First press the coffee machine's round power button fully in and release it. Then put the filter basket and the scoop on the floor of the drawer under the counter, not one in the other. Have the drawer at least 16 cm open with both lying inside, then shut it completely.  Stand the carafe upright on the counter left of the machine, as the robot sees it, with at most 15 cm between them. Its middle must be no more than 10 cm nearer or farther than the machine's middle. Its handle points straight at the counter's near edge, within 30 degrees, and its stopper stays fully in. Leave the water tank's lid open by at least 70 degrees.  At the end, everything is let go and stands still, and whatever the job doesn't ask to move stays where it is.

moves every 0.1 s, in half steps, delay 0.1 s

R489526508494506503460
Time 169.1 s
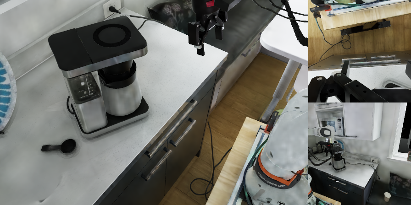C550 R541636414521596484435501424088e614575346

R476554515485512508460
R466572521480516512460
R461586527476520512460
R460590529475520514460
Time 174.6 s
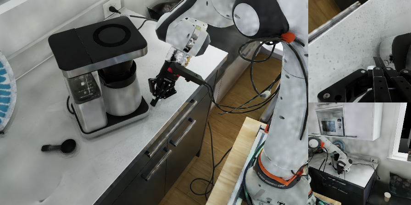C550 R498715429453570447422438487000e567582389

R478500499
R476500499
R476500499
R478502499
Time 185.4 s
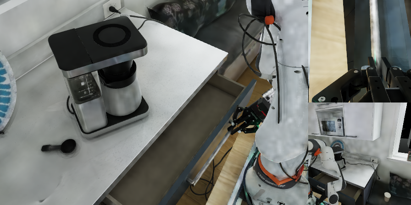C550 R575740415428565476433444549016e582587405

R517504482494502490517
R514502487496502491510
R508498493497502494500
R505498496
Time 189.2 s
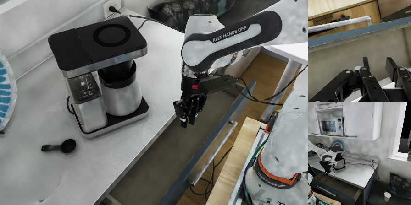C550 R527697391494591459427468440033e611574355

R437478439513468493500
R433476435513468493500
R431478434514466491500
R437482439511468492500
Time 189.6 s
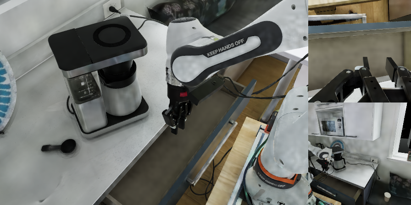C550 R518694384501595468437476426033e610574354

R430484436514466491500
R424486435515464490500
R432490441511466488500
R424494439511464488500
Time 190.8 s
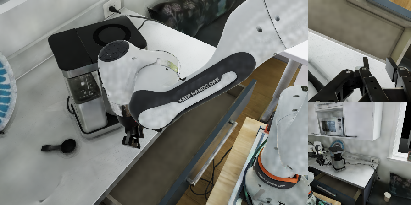C550 R488687369511599501479504402033e589572357

R411514471507466479500
R408516476505466478500
R407518483505464478500
R404522485503464477500
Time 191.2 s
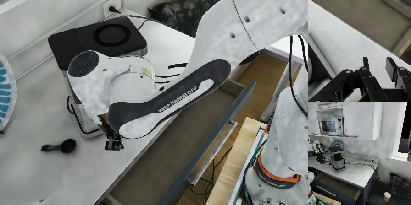C550 R474687369513598512494513401033e576574359

R402524489503462477500
R401526491504460475500
R429526485501470478500
R429526485501470478500
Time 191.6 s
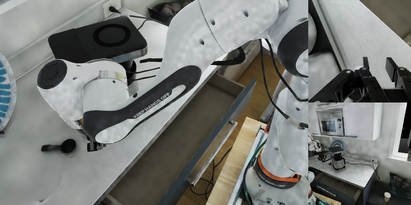C550 R460688371514597520509519402033e563578361

R425526488503468477500
R415524489503462477500
R434524483501470478500
R430528483501470478500
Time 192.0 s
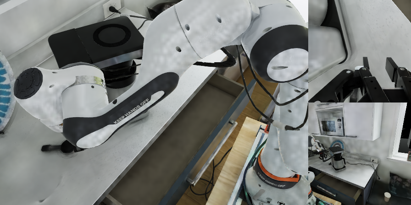C550 R449688373513595527523524406033e553583362

R425530488503468477500
R420530489503466477500
R435530486502472479500
R443532483501476478500
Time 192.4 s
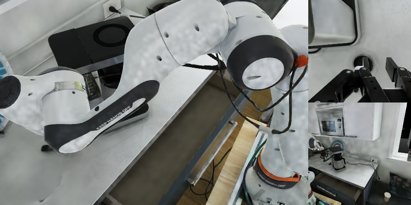C550 R438689375512593534536528411033e544589363

R452532484501478478500
R457528484500478479500
R462528482500480479500
R471528482499482481500
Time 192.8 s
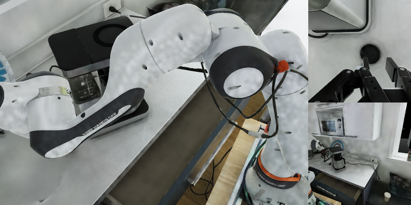C550 R429689376511592538544530415033e537595362

R478528482499486481500
R485530481499488481500
R487530482497488480500
R490530481497488480500
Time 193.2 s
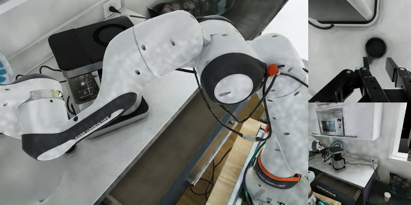C550 R424690376510591540548531418033e534598362

R490530481499488481500
R497528480498490483500
R502528479496492482500
R508528477496494482500
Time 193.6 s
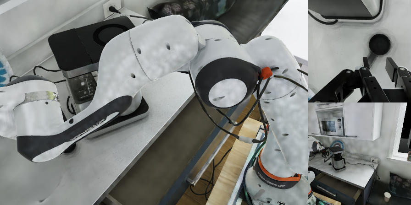C550 R422690377509590542551532420033e532601362

R511526479496494482500
R512528477496494482500
R512528477496494482500
R509526478496496486500
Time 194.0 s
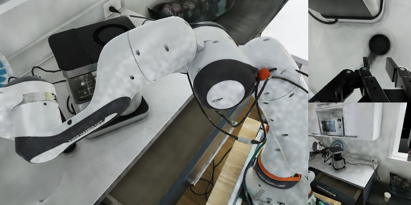C550 R422691377511590542553531421033e531602361

R506518485496498491500
R503508490494500494500
R502498496
R502494501
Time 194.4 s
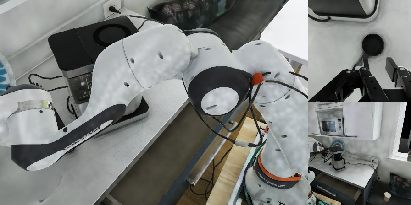C550 R423694374515590541556527421033e528605360

R502494501
R504498500
R504500500
R504500500
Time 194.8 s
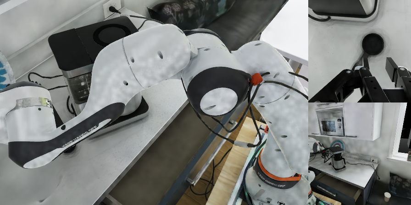C550 R422694374515590540555526421033e528605361

R504500500
R504500500
R504500500
R504500500
R504500500
R504500500
R504500500
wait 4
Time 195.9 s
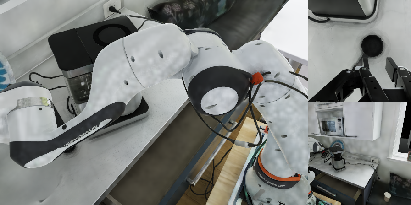C550 R423694374516590540556525421033e529605361

hold
hold
R496502500
R496502500
R502528510492494494540
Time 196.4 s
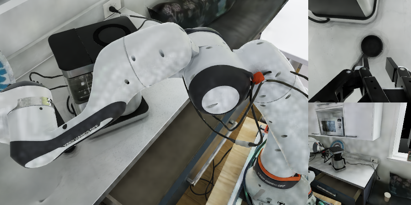C550 R423693374516590540556525421033e529604361

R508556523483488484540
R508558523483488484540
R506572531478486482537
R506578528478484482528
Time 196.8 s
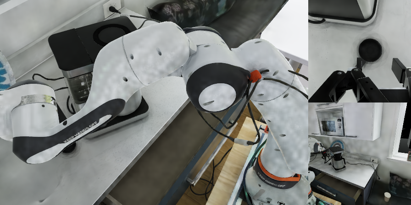C550 R426698377519591536559518421056e528605363

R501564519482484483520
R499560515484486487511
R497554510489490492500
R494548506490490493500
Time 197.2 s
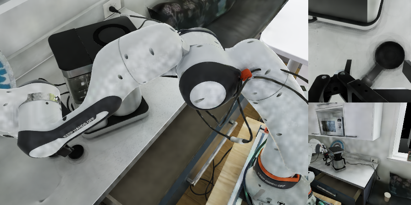C550 R428707381525592530563508423081e526609367

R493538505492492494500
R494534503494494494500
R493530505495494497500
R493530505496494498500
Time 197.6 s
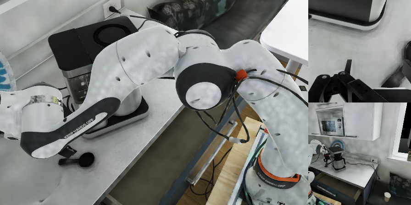C550 R429712382526592528565505424080e525611368

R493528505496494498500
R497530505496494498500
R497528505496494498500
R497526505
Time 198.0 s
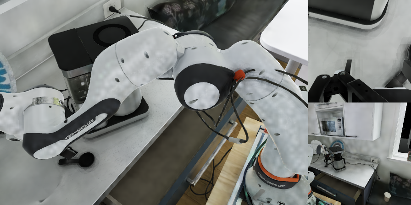C550 R429715382526593527565504424080e525611369

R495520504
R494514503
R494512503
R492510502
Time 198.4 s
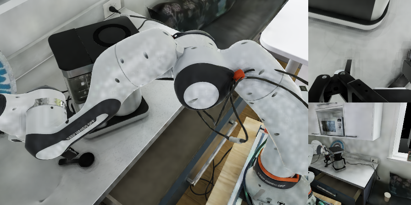C550 R430717383526593527565504424080e525612369

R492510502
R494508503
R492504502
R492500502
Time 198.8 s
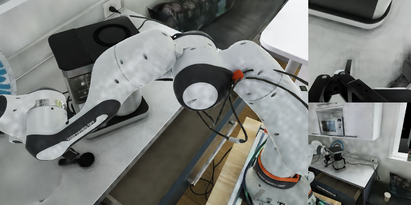C550 R430718383526593527567502426080e524612369

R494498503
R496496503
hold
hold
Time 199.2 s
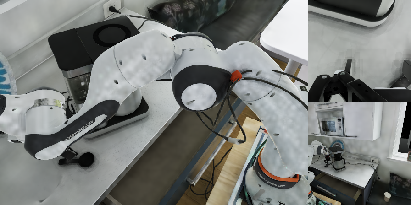C550 R428718383526593526567503426080e524613369

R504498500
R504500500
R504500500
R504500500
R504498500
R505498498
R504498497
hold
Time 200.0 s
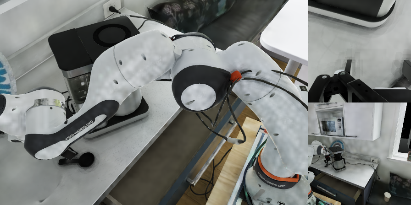C550 R429718383526593526567502426080e524613369

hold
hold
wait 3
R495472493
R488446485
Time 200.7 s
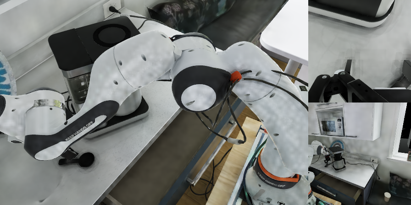C550 R429718383526593527567502426080e524613369

R503438468500504504500
R523438453496506507500
R552456444495510509500
R579474440496512512500
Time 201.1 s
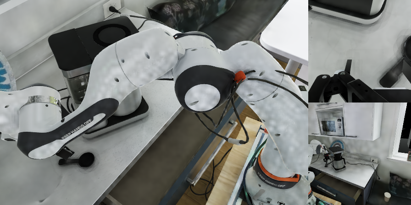C550 R428711379525593526566503425080e525610367

R583488446495512513500
R587502451494516520500
R585510459493520521500
R571510472494518520500
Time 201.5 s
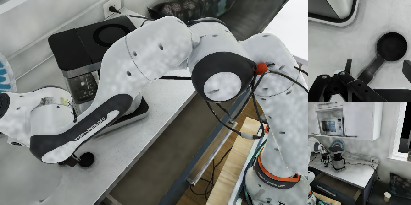C550 R436709371522595523562504422080e532600366

R559520486492520523500
R544528494490522527500
R535532498489524528500
R530530500491522525500
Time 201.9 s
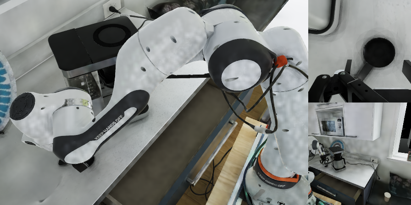C550 R441712368514597518555507417080e539593366

R534528509491522520500
R526522511492518519500
R521518511492516519500
R520518513493516517500
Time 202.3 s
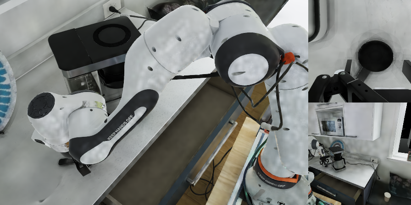C550 R443716368507599514548509413080e542591367

R519518512493516517500
R516510508495512513500
R513504505497508510500
R512498502498506508500
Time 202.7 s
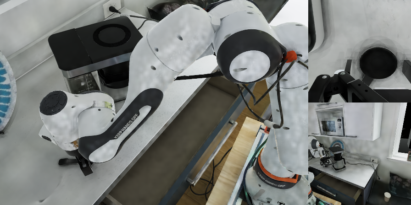C550 R444719370503599511542509410080e543590368

R510496498498504508500
R510496498499504506500
R510496498499504506500
R510496498
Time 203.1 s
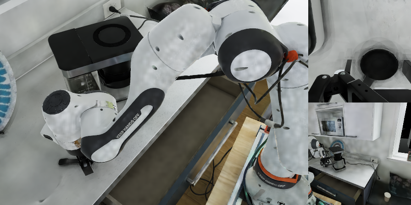C550 R444719370501599511541509409080e544589369

R508496498
R505496496
R503498495
R497500496
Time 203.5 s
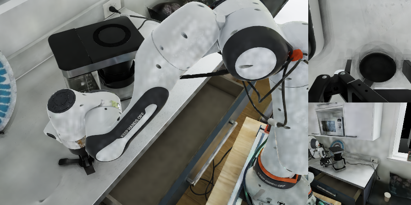C550 R446718370499599510540510409080e546588369

R496502498
R496502500
R496502503
R496502503
R497502501
R496502500
R496502500
R496502500
R496504500
R496504500
R496502500
R496502500
R497502501
hold
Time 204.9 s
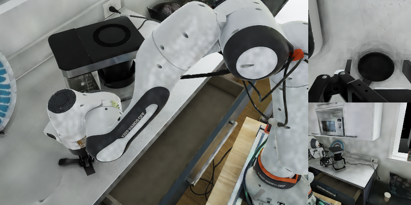C550 R446718369499599510540510409080e546588369

hold
hold
hold
hold
R500500500500500500460
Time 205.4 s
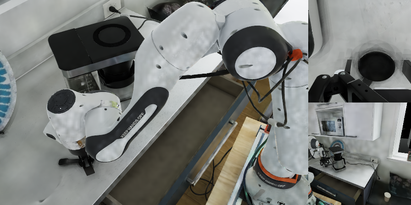C550 R445718370499599510540510409080e546588369

R500500500500500500460
R500500500500500500460
R500500500500500500460
R500500500500500500460
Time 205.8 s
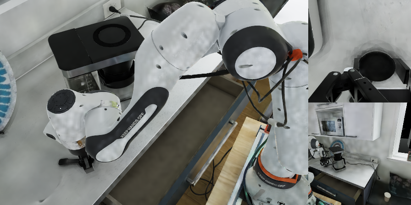C550 R445718370499599510540510409057e546588369

R502500501500500500460
R502500501500500500460
R502500501500500500460
hold
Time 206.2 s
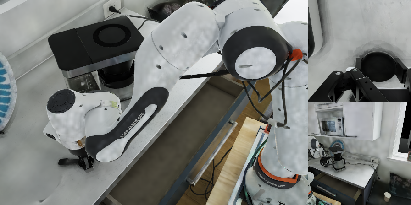C550 R445718370499599510540510409055e546588369

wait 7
R502472496
R503444495
R511432492500510500490
R524426488500520500490
R541440486498534499490
R553456485498544499490
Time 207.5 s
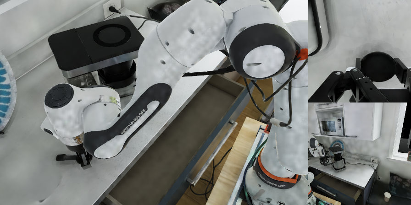C550 R445712370498599511536511407055e549586368

R566474483498550499490
R572484484497554501490
R575488483497558501490
R575488483499558502490
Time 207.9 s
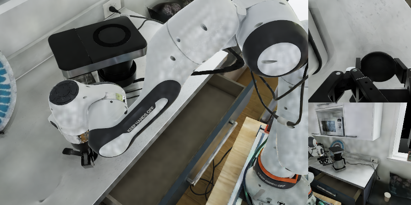C550 R451709369500599511514511402055e554583366

R571486486498560504490
R569486485498560504490
R569486485497560505490
R569488485499560506490
